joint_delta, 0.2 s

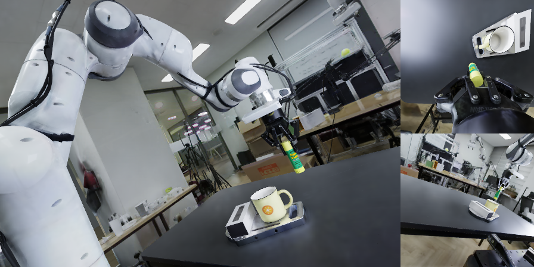R joints -12 33 -1 -100 1 133 -16, 652 -143 193, 0 0 -100, -5 100 0, 31. Camera -54 -478 339, 72 69 6, 64 -63 -44

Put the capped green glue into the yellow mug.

R542358505308494549557469
